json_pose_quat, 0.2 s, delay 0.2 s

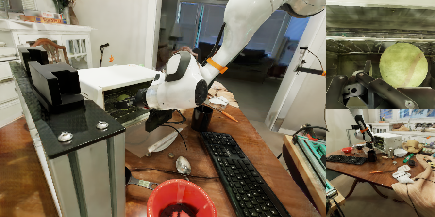R 800 43 101, 88 -24 -41, 26 97 0, 88. Camera 459 557 382, 28 -85 -44, -93 -36 11
{"arm": {"position": [0.800, 0.043, 0.101], "rotation": [0.538, 0.109, 0.833, -0.071], "gripper": 0.088}}

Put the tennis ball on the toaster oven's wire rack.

{"arm": {"position": [0.775, 0.049, 0.110], "rotation": [0.538, 0.109, 0.833, -0.070]}}
